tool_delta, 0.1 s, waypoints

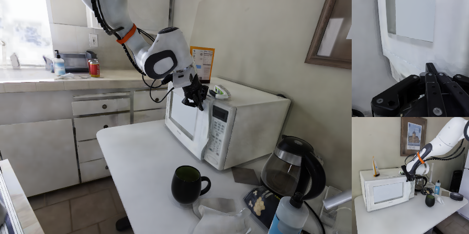R 130 261 769, 46 84 29, 74 -54 40, 0. Camera 526, 3 38 93, 100 -9 0

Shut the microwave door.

R500518512496499496501
